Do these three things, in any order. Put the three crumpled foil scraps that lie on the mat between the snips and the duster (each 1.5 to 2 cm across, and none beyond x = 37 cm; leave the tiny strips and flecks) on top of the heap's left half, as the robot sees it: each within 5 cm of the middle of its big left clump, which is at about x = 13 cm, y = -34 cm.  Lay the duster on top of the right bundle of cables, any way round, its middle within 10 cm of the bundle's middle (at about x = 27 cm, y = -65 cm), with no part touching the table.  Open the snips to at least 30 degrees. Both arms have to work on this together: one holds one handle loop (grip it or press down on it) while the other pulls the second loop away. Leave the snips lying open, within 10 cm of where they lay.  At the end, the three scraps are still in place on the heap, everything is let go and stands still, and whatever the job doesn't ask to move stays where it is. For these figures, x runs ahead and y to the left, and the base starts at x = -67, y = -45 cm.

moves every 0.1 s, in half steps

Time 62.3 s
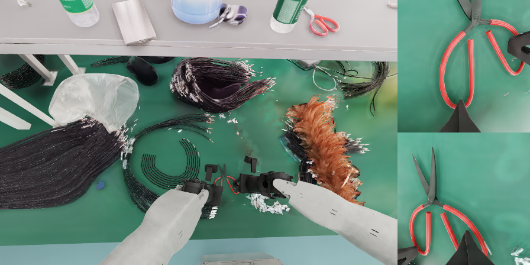C566 R545688276455588513589546500000e652602208 L528688266544590507589458480000e453575188 E500544

R491444481 L479444489
R508428470504500498522 L451432487506494504523
R532426472509502490522 L439426483511490511523
R538432460513500485540e561494483 L432434468515486515540
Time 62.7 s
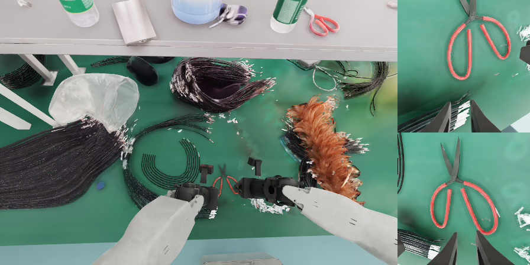C566 R547675272459590517591541502024e659601207 L520675264539591514592464482026e444568181 E500544

R535438454515500483536e553494485 L432444466517486517536
R531446450517500481540 L436448465517484517540
R531448450517500481540 L438450463515484519540
R516466469511498491530 L463470472507490510529
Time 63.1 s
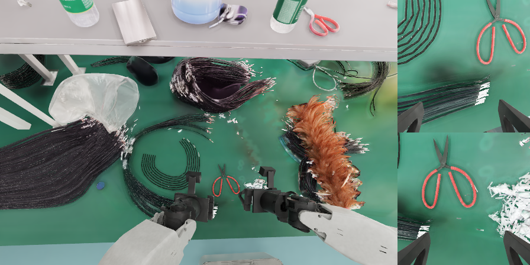C566 R554666264471592528596528505081e667600205 L508665258525593528597478488082e435560170 E500544

R503482486504498498514e512488507 L487490485502498502513e491496477
R502496498e504490508 Le500506492
R502496500 L504504494
R500490506 L503508488
